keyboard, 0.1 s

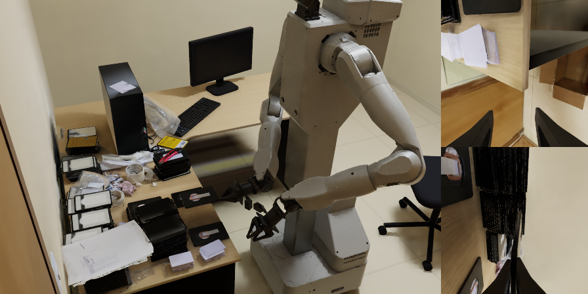R 0 1249 1439, -90 7 -42, -6 -100 -3, 6. L 124 1277 1239, -67 71 -21, 66 71 24, 39. Base. Head 0 50. Camera 1349, 0 56 83, 100 0 0

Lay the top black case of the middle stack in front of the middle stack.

R> a4 f12 w2 x6
